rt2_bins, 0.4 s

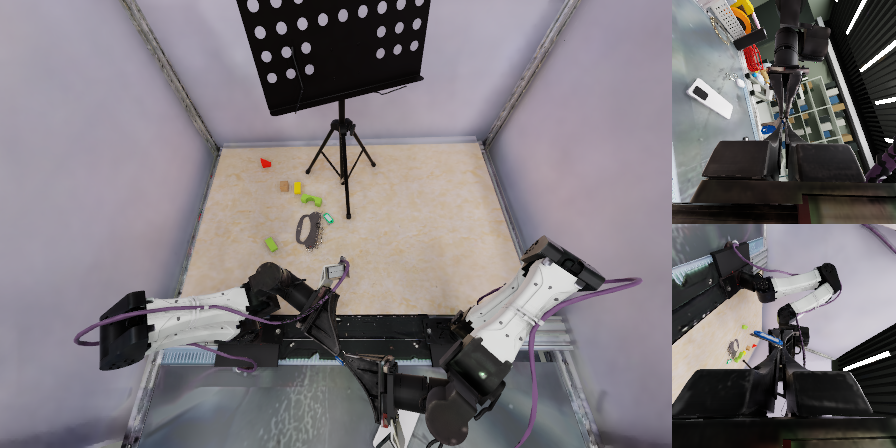R -92 14 263, 11 95 -28, -19 30 94, 4. L -60 41 261, -60 -80 11, -17 27 95, 2. Camera -111 19 860, 48 3 -87, 0 -100 -4

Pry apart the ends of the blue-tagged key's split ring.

0 129 128 129 129 128 129 255 129 127 129 127 128 130 255
